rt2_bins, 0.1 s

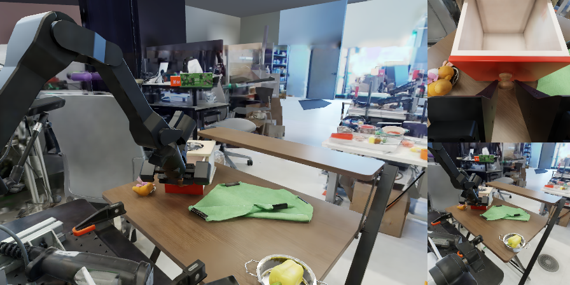R 479 189 52, 51 43 -75, 64 -76 0, 20. Camera 89 -367 368, 66 70 -28, 73 -69 0

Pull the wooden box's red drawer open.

0 127 127 128 128 128 128 211
